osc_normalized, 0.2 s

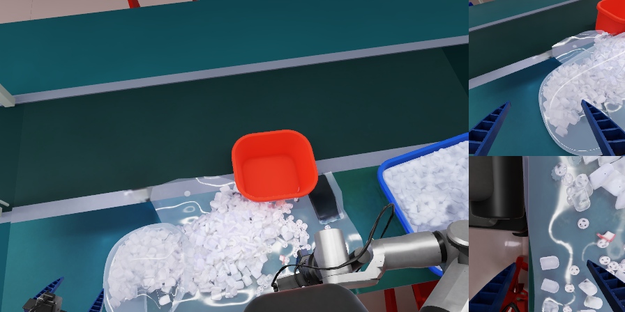R 170 -167 44, -9 9 -99, 99 8 -8, 102. L 246 407 203, 76 -33 -56, -41 -91 -3, 102. Camera 120 49 1102, 42 -7 -91, -17 -99 0

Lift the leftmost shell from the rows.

[-0.010, -0.020, -0.015, -0.058, -0.072, 0.111, -1.00, 0.000, 0.000, 0.000, 0.000, 0.000, 0.000, -1.00]
